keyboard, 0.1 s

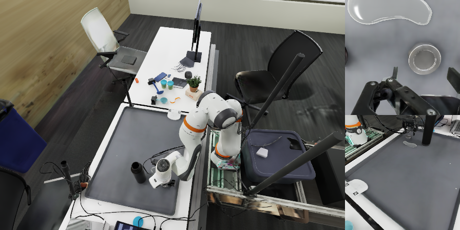R -44 1219 317, -1 100 -1, 98 1 -18, 82. Camera 1258, 1 80 60, 100 -1 0

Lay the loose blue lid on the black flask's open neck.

> a5 r6 s14 x1
